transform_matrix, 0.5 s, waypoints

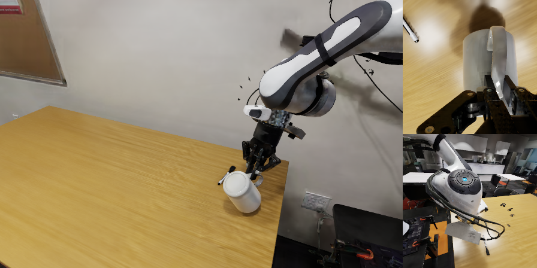R 481 -159 141, 20 32 -93, -82 57 3, 18. Camera 442 378 610, 30 -80 -53, -94 -34 -1
matrix: -0.540 -0.818 0.196 0.481 -0.753 0.574 0.321 -0.159 -0.375 0.026 -0.927 0.141; gripper: 0.018

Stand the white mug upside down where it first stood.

matrix: -0.495 -0.819 0.290 0.460 -0.709 0.573 0.410 -0.160 -0.502 -0.003 -0.865 0.141; gripper: 0.000
